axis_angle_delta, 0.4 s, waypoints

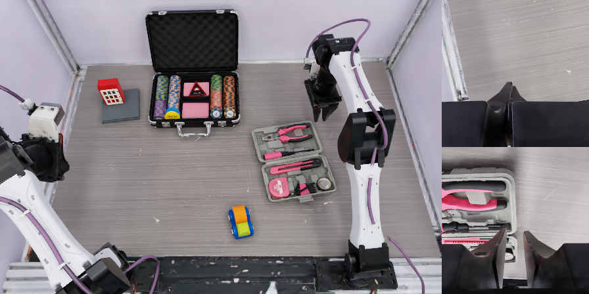R 446 -259 93, 2 0 -100, 15 -99 0, 19. L 201 390 275, 66 -10 -75, -16 -99 -1, 0. Camera -156 19 971, 49 2 -87, 0 -100 -2

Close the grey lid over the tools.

right position: 0.1 0.2 -1.6; rotation: 0.00 0.84 0.54 1.9; gripper: 2.0
left rotation: -0.43 -0.62 -0.66 0.1
